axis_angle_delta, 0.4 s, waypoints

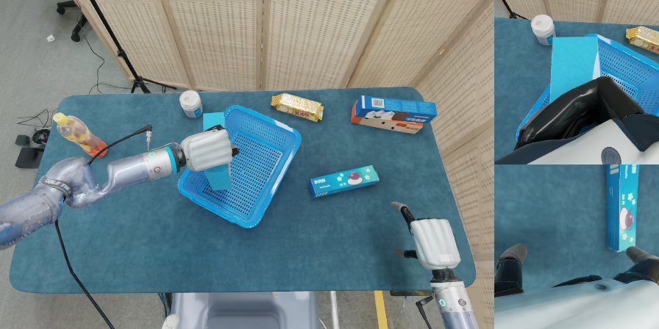R 355 -393 152, 41 17 -90, 89 13 43, 105, tips 11 70 136, 4 163 140, -6 84 87, -22 83 79, -40 84 73. L 530 70 252, 59 5 -81, 9 -100 0, 45, tips -8 92 122, 3 134 139, 14 80 94, 26 83 71, 44 81 67. Camera 229 -31 846, 39 3 -92, 3 -100 -3

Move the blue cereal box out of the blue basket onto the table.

left position: -3.9 14.7 -0.8; rotation: -0.10 0.18 0.98 14.4; gripper: 0.0; thumb: 0.0 0.0 0.0; index: 0.0 0.0 0.0
